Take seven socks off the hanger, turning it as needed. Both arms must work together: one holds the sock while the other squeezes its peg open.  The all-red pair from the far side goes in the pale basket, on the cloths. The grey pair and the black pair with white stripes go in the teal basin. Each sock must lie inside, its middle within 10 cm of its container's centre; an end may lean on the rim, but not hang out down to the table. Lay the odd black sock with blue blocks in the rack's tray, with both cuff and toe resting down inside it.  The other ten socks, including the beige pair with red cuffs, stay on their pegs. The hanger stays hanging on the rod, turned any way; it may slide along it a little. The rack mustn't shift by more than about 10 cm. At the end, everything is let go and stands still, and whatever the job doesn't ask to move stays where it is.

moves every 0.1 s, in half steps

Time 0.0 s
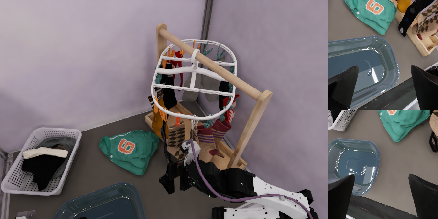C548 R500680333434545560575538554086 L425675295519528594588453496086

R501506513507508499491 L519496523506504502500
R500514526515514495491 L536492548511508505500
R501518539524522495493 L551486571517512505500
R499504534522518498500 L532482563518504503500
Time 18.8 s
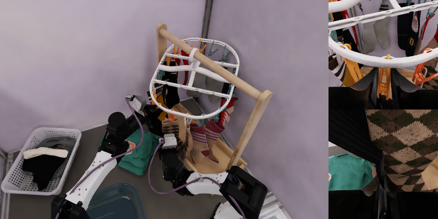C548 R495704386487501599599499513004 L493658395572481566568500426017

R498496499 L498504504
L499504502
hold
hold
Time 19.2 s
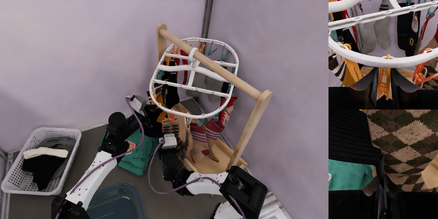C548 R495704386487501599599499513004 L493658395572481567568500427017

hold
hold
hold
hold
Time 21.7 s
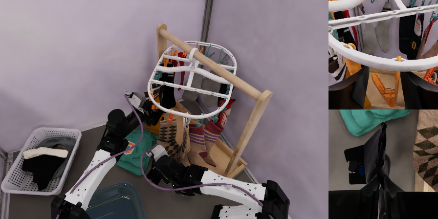C548 R493716354459566563573483566004 L492657396571484569569496428050

R506554466460472472497 L502480490509504499500
R508564460454480476497 L500482494507502499500
R508572460455486479497 L515482480505496498500
R509574463458490482497 L529482467503492497500
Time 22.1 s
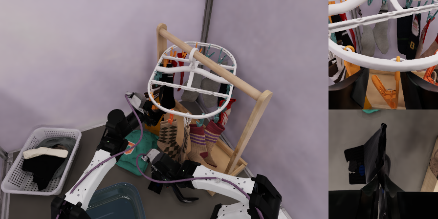C548 R493726349461581544564489576004 L493656395572483567568498427050

R510568476469492487497 L543484455503488499500
R511566485478494491497 L557482441501486498500
R512550492487496495533 L560476439501486498500
R511540494492498494533 L558474444501484498500
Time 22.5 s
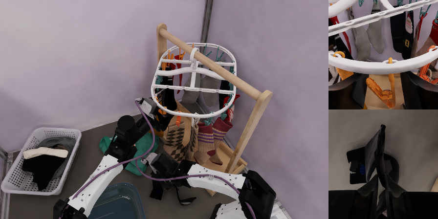C548 R493733346463586535561495579021 L502656389570483570571499429050

R516504492493500495528 L554474453501482498500
R522472490 L555474458503482499500
R531454483497502497500 L558470459503482499500
R537434479498504499500 L564464462505484498500
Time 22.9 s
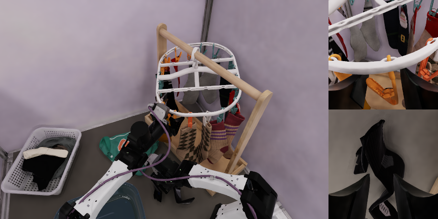C548 R495731345462586534561495579036 L512656384565484574575499434050

R547430472504508510500 L567462469505484498500
R557442461506510516500 L568470483505484498500
R569458449509514521500 L531494474502486501500
R578478444510518522500 L494512456500490504500
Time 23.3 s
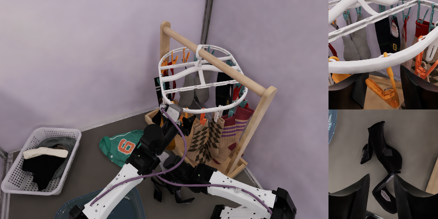C548 R500718340450576541562499578036 L520652380561482577578499438050

R563502459502518510500 L454516444498496504500
R543514479498516499500 L423484435
R527522498493514491500 L424446444510498491500
R522530500493512486500 L417448459513502490487
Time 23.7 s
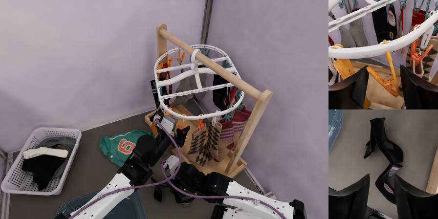C548 R504716336445570545564502576036 L514656372561485578579500438050

R520526498495510487500 L413470481510506491487
R520520498496510490500 L410498486506510496490
R518518499497506492500 L414510492503516497481
R513514499496504494500 L425516493501522498485
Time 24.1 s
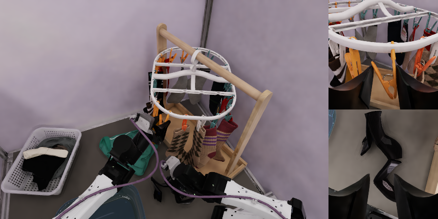C548 R506719336450574545567500574036 L496650374559476577579501439031

R507508499 L432518496500524496491
L441528517499522497485
L443540539496518498485
R498498504 L449554555491516501488
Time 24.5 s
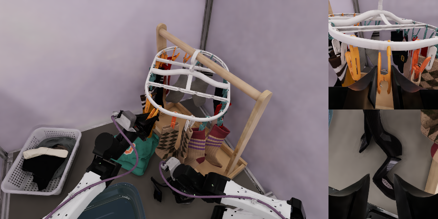C548 R506720336452575544567500574036 L487646375566468568572503431019

R498496504 L466562551487510501494
R497496501 L473562558487506501482
R497496501 L473558558485502500482
R497496501 L468548560487500499483
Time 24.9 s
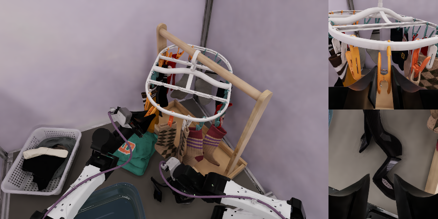C548 R506720336452576544567500574036 L485649380571468562567504426019

R497496501 L465548559486496498490
R497496501 L466542555486494496490
R497496501 L465538553486490496490
R497496501 L465536553487488495490
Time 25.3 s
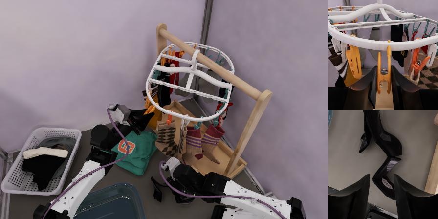C548 R506720336452576544567500574036 L484651384574468559563504423019

R497496501 L465532553487488495490
R497496501 L463532552487486495490
R497496501 L463530552487486495490
R496496500 L465530546487484495490
